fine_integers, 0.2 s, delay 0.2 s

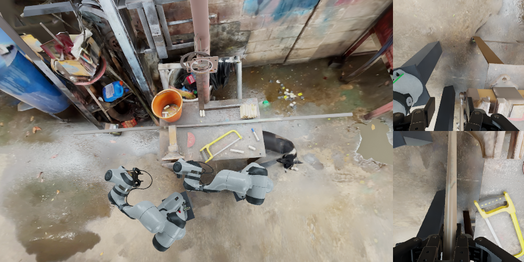R 194 28 270, -4 -27 -96, 97 -24 3, 18. L 273 435 320, -7 -27 -96, 97 -24 -1, 49. Camera 4 -6 1889, 29 -5 -96, -34 -94 -6
19385,2815,27018,23137,18072,-2906,1783,27263,43487,31992,23304,18174,-3336,4947

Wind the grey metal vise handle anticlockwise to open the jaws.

21059,8542,31099,23642,18412,-2591,22,27410,43559,32087,23294,18124,-3290,5044
